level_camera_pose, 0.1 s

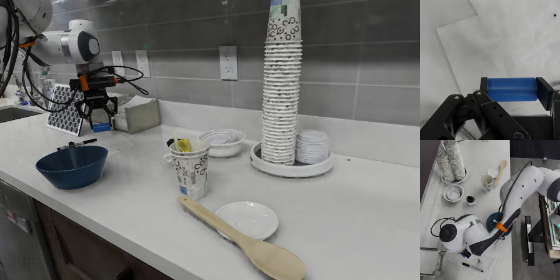R -405 267 975, 0 100 1, -95 0 -30, 60. Camera 341, -2 33 94, 100 6 0
R399567494500600501405500470060

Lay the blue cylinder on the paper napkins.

R399576498500600500404500472019
